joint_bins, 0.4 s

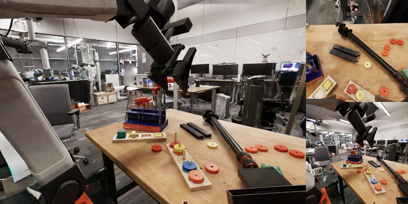R joints -2 72 80 -49 -1 -1, 326 -10 218, 75 -1 -66, -1 -100 0, 74. Camera -11 -314 276, 63 75 -21, 76 -64 -3

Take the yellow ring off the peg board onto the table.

92 115 89 143 77 77 198
